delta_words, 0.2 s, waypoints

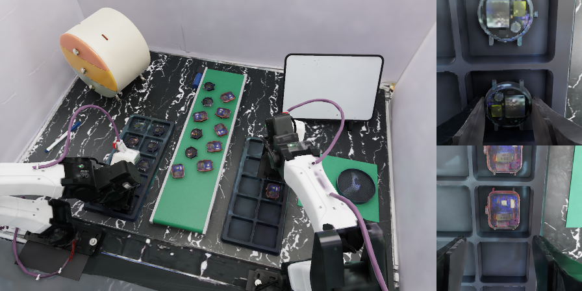R 163 790 430, 12 87 47, 97 -1 -24, 53. L -258 863 391, 12 87 48, 97 1 -26, 37. Camera 888, 0 83 55, 100 0 0

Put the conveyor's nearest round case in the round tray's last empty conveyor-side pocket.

R right 0 tipaway 0 open 1 L right 0 close 14
